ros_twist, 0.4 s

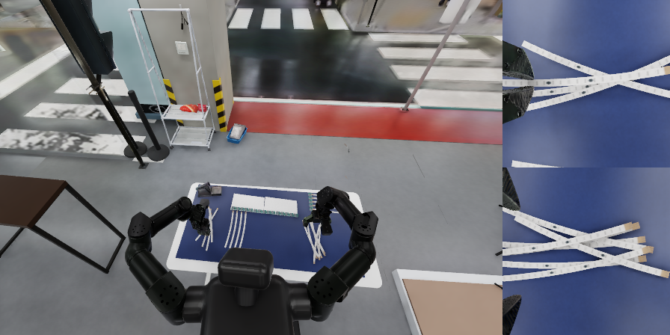R 446 -394 61, 0 0 -100, -1 100 0, 95. L 427 261 48, -1 0 -100, -16 -99 0, 9. Camera -124 -23 1308, 65 0 -76, -2 -100 -2

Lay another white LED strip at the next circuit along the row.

right_twist: {linear: {x: 0.000, y: 0.000, z: 0.000}, angular: {x: 0.00, y: 0.00, z: 0.00}}
right_gripper: {position: 0.094}
left_twist: {linear: {x: -0.002, y: 0.001, z: -0.001}, angular: {x: 0.00, y: 0.00, z: 0.00}}
left_gripper: {position: 0.005}
